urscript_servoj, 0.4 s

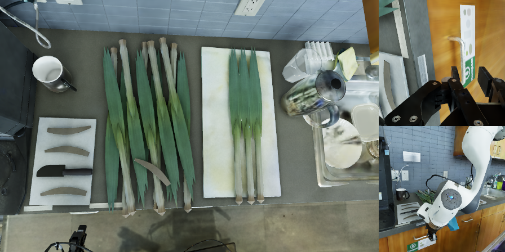R joints 24 21 33 -138 -86 137 53, 345 376 101, 60 -10 -80, -77 21 -60, 31. Camera 489 141 998, 15 -16 -97, -16 -98 14
servoj([0.4192, 0.3649, 0.5673, -2.4097, -1.4973, 2.3891, 0.9244])
rq_move(163)

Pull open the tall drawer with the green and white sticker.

servoj([0.4986, 0.4893, 0.5295, -2.3425, -1.6410, 2.2635, 1.0042])
rq_move(162)
